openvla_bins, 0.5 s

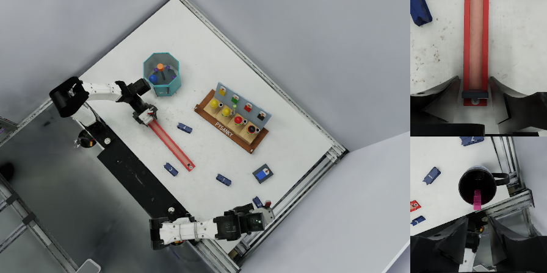R 124 315 1204, 32 11 94, 31 93 -21, 32. L -258 -73 1520, 51 70 50, -74 65 -15, 53. Camera 1487, 0 -22 -98

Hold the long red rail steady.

126 115 125 121 118 85 90 128 128 128 128 128 128 0
